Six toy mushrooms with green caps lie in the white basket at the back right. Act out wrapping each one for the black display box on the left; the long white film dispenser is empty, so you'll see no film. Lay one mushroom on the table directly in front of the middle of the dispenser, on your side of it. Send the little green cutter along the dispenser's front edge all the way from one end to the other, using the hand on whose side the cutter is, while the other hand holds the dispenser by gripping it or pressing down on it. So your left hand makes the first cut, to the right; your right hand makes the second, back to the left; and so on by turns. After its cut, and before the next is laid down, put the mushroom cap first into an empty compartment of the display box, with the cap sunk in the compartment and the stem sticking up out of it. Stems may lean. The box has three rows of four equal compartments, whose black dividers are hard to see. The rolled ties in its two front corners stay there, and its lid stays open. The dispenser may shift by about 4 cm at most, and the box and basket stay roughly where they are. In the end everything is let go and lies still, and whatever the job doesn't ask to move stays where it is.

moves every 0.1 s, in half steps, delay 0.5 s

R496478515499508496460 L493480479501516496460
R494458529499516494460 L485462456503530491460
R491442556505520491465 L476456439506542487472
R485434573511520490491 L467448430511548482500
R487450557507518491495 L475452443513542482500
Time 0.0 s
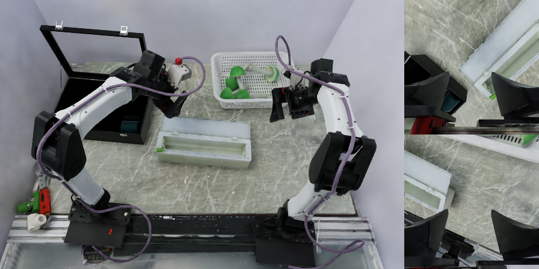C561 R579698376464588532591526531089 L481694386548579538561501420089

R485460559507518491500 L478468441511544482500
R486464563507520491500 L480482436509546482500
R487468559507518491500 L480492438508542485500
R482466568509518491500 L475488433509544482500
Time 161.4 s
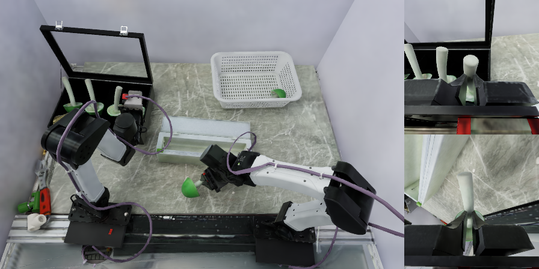C561 R510719325473591532551542425008 L444708400492505600599516507011

L500496502
L500496502
L500496502
L500496502
R500502498 L500496502502500500533
R500508498 L500494502502500500533
R500508498 L500494502502500500529
R500508500
R496518501 L505482481
R496530503 L508466462
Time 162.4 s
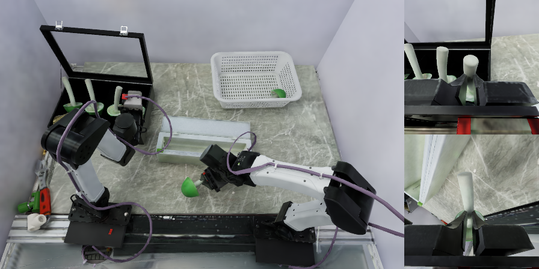C561 R510719325472590533551543425008 L443708400492505600599515507013

R496540503 L509450444
R494538503 L511446440
R491526506 L508468448492500503500
R489516506 L503494455485500508500
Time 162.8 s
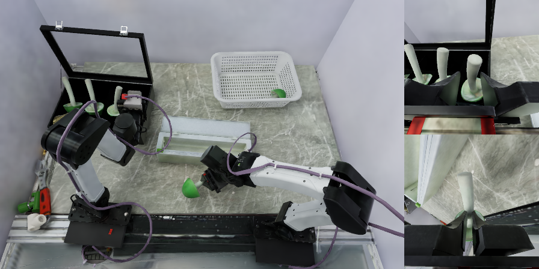C561 R510720325473591533551542425008 L443707400492504600599515507043

R489512506 L502512461481500509500
R490512504 L502516463481500509500
R492512503 L503514469483500509500
R494510503 L504516473485500508500
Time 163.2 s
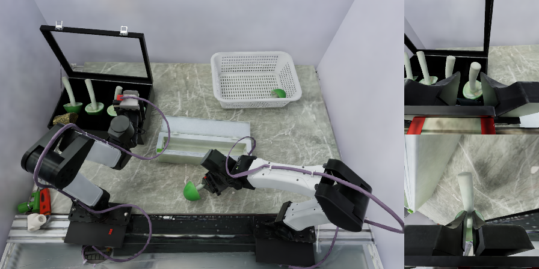C561 R511726324474591532552541425008 L444695394492497600599511508043

R494508503 L502518475487500508500
R494508503 L502516477487500508500
R496508503 L502510477489500506500
R496510501 L502508477491500506500
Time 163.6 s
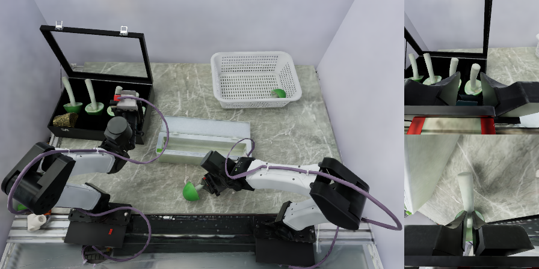C561 R510728324473591532552542425008 L445690389492498600599511508043

R498508500 L503510483491500506500
R496506501 L504516487491502506500
R496504501 L505518491491502506500
R496502501 L505516493493502505500
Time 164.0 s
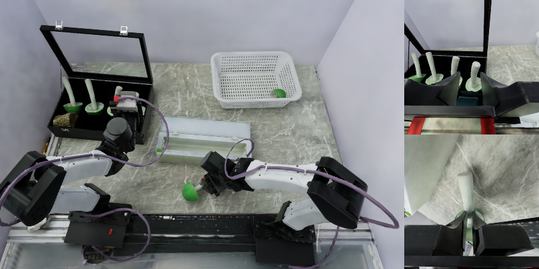C561 R510730325473590533551542425008 L445689387492500600599513508043

L505512493494502503500
L505512493494502503500
L505510493494502503500
L503508495
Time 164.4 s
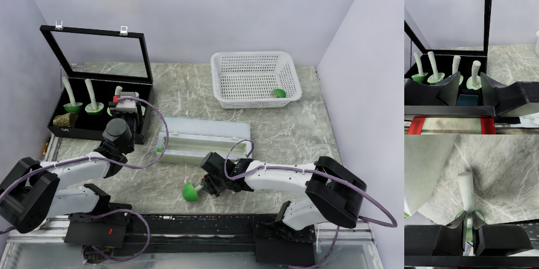C561 R510730325473590533551542425008 L445689385491501600599513509043

L499506496
L500504498
hold
hold
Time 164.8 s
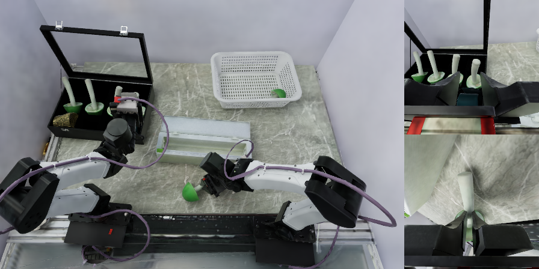C561 R510730325472590533551543426008 L445690385492503600599514508043

hold
R500498500500500500534 L509490493495514505505
R500498500500500498534 L520480485489528508505
R500498500500500498525 L531478477485542510500
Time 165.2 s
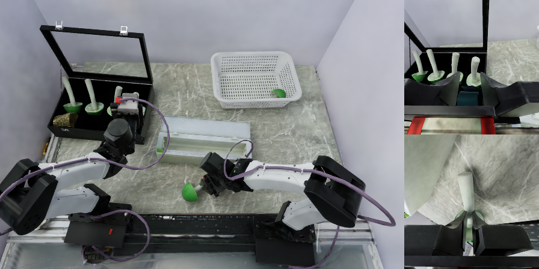C561 R510731325472590533551543426008 L445691384492504600599516507043

R500496500 L541482477482550513500
R519478489497502492500 L547502478478556518500
R537462476492502487500 L551518476477560520500
R534436474494500491500 L552522470477562520500
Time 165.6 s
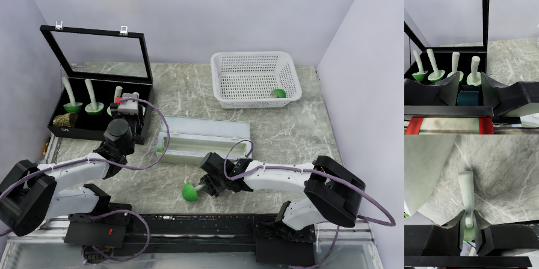C561 R510731325472590533551543425028 L445690383494505600599516505046

R525414478 L553516465480564517500
R516410483502492502500 L555506463484564515500
R514418488502486502500 L555504461486566512500
R516428501505476503500 L551500462486564512500
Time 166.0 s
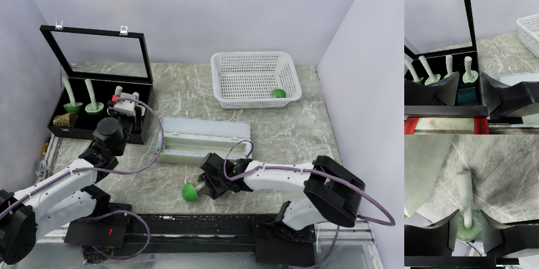C561 R511731323475591531552540425042 L449687379514511598597519485048

R516434514507466505500 L547496462488562512500
R521440531509458509500 L543490463490560512500
R523444543512452512500 L540492461491558509500
R526448551513448516500 L538496462489556510500
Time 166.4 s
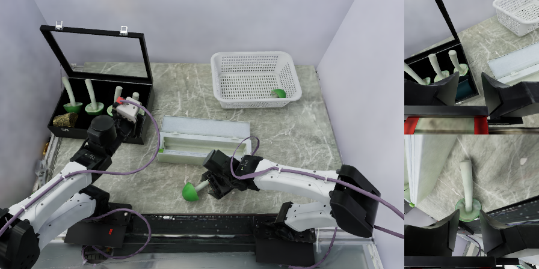C561 R513719321474591531553541425042 L454691375537523590588523458048

R527448554515446518500 L536500460489556510500
R525446555517444520500 L534500460489556510500
R523444557519444519500 L532498460489556510500
R523446557519444519500 L530498461489556510500
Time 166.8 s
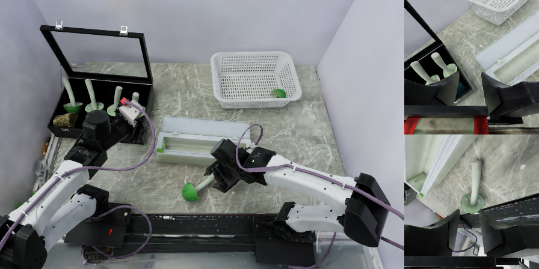C561 R516712325469590531559544432042 L459692370557532576573523436048

R527450556519446517500 L530500459489556510500
R532454552517446518500 L528504459489556508500
R536454549517448518500 L526506457489554508500
R536456547517448520500 L525508455489554506500
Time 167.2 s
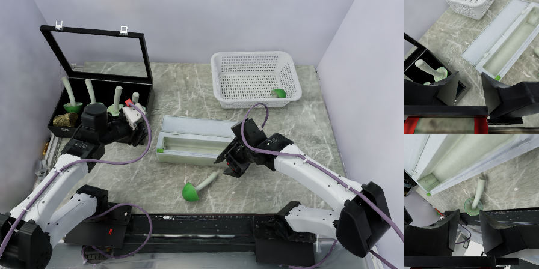C561 R525707335461587529567549444042 L462694365570540559556521420048

R537458545517448520500 L525508454489554506500
R537460543519450519500 L525506455488554504500
R539462544519452519500 L528504457486554504500
R535468543519456517500 L529504465488548502500
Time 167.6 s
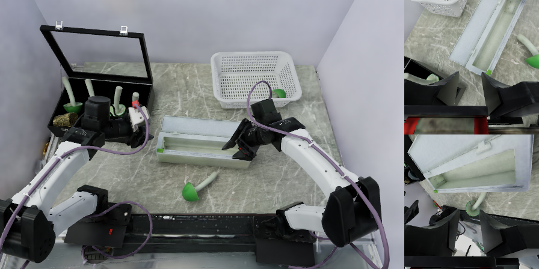C561 R532703346451583527572555459042 L466695361579548539534519408048

R533476543519462517500 L530506469491542497500
R524488539517470516500 L525512480495530495500
R519496533514476514500 L522516488497522492500
R510508525512484512500 L519522495496514490500
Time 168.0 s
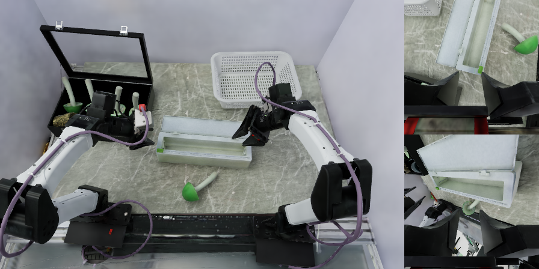C561 R540699355443580522575561475042 L468698357581555519513514402048

R501516518510490513500 L517530495496510488500
R496522511508494513500 L515536494496508488500
R495526505508494511500 L515534492494508489500
R494524501504496512500 L515522496496506488500
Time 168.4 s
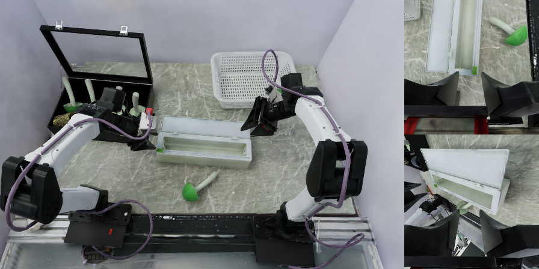C561 R547700363438577518576564488042 L470702354580559504496511401048

R496520501504496512500 L515516496496506488500
R494516501506496511500 L515512494496506488500
R496516501504496512500 L515512492496506488500
R494512499504496512500 L513510492494506489500
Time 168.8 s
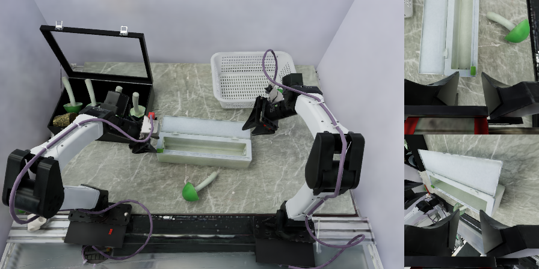C561 R548703366437576517576565491042 L470707354580560501494510401048

R494510499504496512500 L513510490494506489500
R494512499504496512500 L513512492494506489500
R493512497504496510500 L513514490494506489500
R494508499504496510500 L513510490494506489500
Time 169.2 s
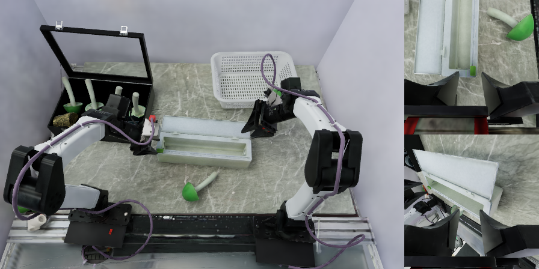C561 R548708365437576517576565491042 L470711354580560501494510401048

R494504499504496510500 L513504492494506489500
R494500499504496510500 L515498492494506489500
R495498497502496510500 L513498492494506489500
R495498497502496510500 L513496492494506489500
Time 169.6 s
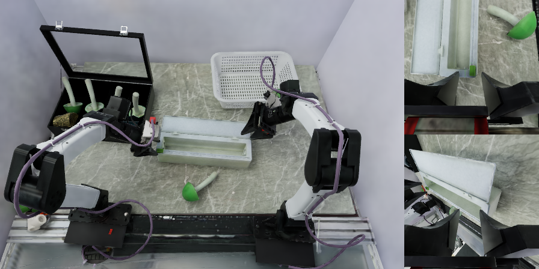C561 R548710365437576517576565491042 L470713354580560501494510401048

R495498497502496510500 L513496490494506489500
R495498497502496510500 L511496492496506490500
R495498497501498508500 L509494494497504492500
R496498499 L506496497
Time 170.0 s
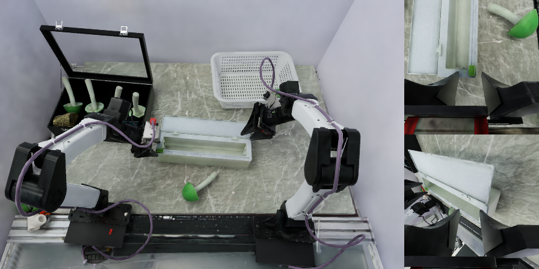C561 R548711365437576517576565491042 L470714354580560501494510401048

hold
hold
hold
hold
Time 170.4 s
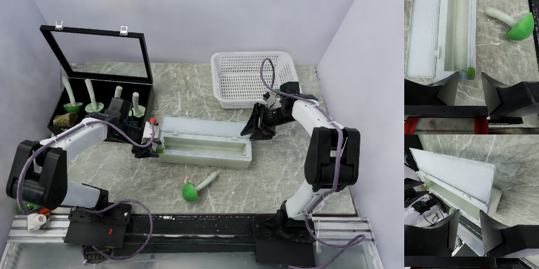C561 R548711365435574516574567492042 L472714353582557498492508401048

hold
R502510500 L498500502500500502460
R502520500 L498502502502500502460
R504526499 L498502502502500502470
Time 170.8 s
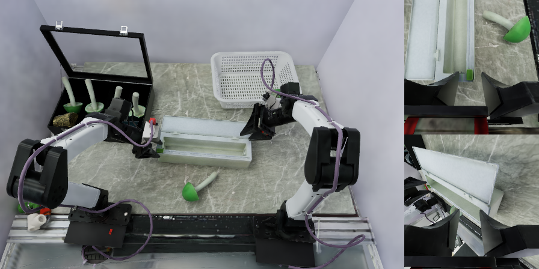C561 R547711365433572516573569493042 L472714352583556496491507401048

R502524502 L496502503500500502495
R507520503499500496500 L496502501500500502495
R508518501501500494500 L498502500500500502495
R510522498498500490500
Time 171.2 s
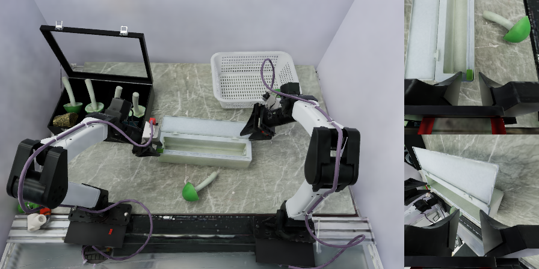C561 R547711365433572516573569493042 L472714352583556496491507401024

R514528498498500488500
R514530498498500486500
R514530498498500486500
R514530498498500486500
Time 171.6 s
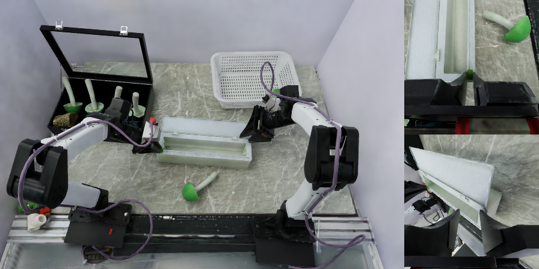C561 R547714364433572516572569493042 L472714352583556496491507401012

R514530498498500486500
R514530498498500486500
R512528496498500488500
R512528496498500488500
R512528496498500488500
R512528496498500488500
R512528496498500488500
R514528498498500488500
R514528498498500488500
R512528498498500488500
R512528496498500488500
R512528496498500488500
R512528496498500488500 L516496514502492500490
R512528496498500486500 L533492527502486500490
R512528496498500486500 L561488529504486497490
R514528498498500486500 L580486530505484493490
R514528498498500486500 L582484530504484489490
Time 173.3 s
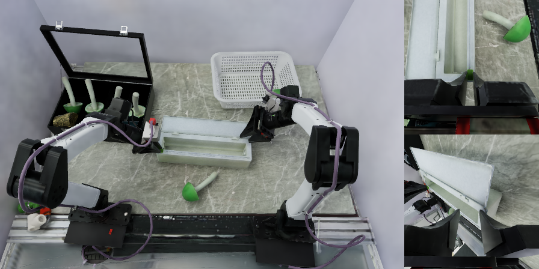C561 R548714364432572516572569493041 L472714352583556496490508401012

R516528497498500486500 L587484527506486487490
R514528498498500486500 L591484522506488487490
R514528498496500486500 L592484520506490485490
R514526498498500486500 L596484519504490485490
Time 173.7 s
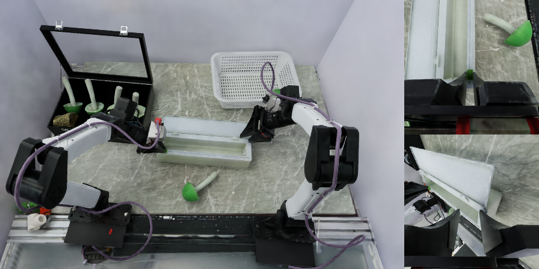C561 R547714365432572516572569493041 L477714353582557496491507401012

R514526498498500486500 L598484517504490487490
R516528497496500486500 L594486516502492489490
R514526498498500486500 L593488514502492489490
R514526498498500486500 L595488511502494489490
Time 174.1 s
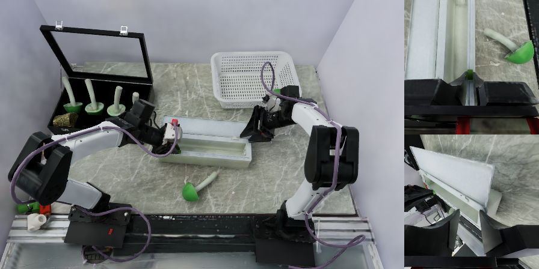C561 R547714365432572516572569493041 L490714352583556496491507401012

R514526498498500486500 L591490510502494489490
R516526497498500486500 L593490510503494491490
R514526498496500486500 L592492508503494491490
R514526498498500486500 L588492506501494492490
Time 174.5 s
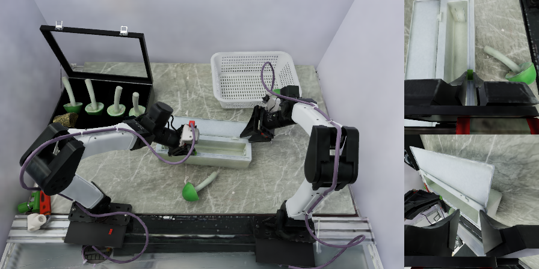C561 R547714365432572516572569493041 L504714351584554495490507401012

R514526498498500486500 L590494504501496492490
R514526498498500486500 L592496504501496492490
R514526498498500486500 L587496502501498492490
R516526497496500486500 L582496503501498494490
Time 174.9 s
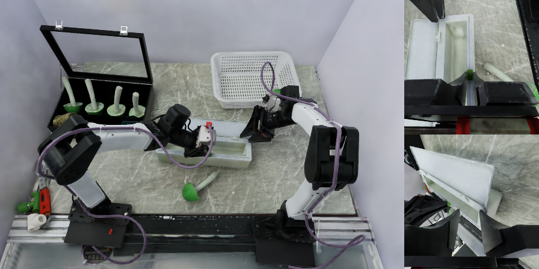C561 R547714365432572516572569493041 L517714350585553494489507401012

R516526497498500486500 L569498503501498494490
R514526498498500486500 L559498503501498494490
R514526498498500486500 L545498503501496494490
R514526498498500486500 L537498502
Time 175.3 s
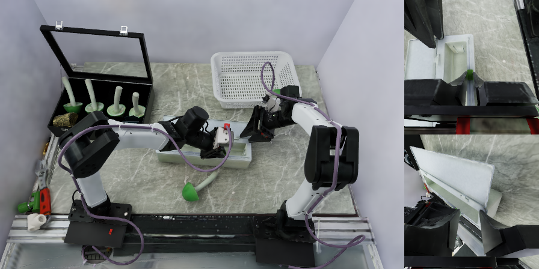C561 R547714365432572516572569493041 L531714348585552493488507401012

R514526498498500486500 L535498503501498494490
R516526497498500486500 L535498503
R516526497498500486500 L531496501
R516526497498500486500 L527496502501500494490
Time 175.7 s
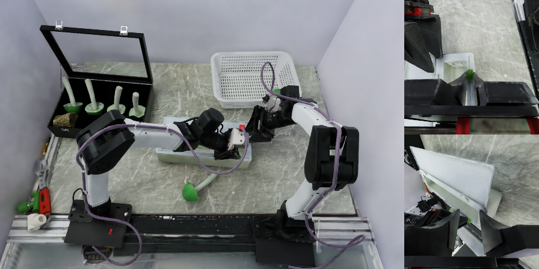C561 R547714365432572516572569493041 L542714348586551493487507401012

R514526498498500486500 L527496502
R514526498498500486500 L529496502501502494490
R514526498498500486500 L525496502
R516526497498500486500 L517496503
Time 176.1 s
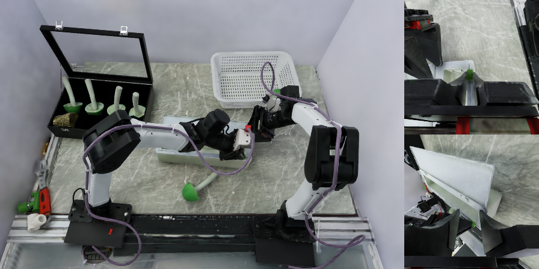C561 R547714365432572516572569493041 L546714347586551492487507401012

R514526498498500486500 L511496502
R514528498496500486500 L511496502
R516526497498500486500 L511498502
R514526498498500486500 L511496502
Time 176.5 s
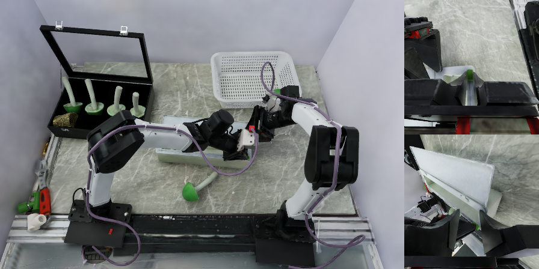C561 R547714365432572516572569493041 L549714347586550492487507401012

R514526498498500486500 L509496503
R514526498496500486500 L509496505
R514526498498500486500 L509496505
R514526498498500486500 L509496503
R516526497498500486500 L511496502
R516526497498500486500 L511496502
R514526498498500486500 L509498503
R514526498498500486500 L509496503
R511498502498500486490 L507492503501500496531
R507468509498500486490 L505486503501500496531
R502438514498500488493 L503480504501500496527
R498432514499500494500 L502470502501500494500
R500432512503490491500 L494442501501500494500
R507444503500482488500 L486412498501500494500
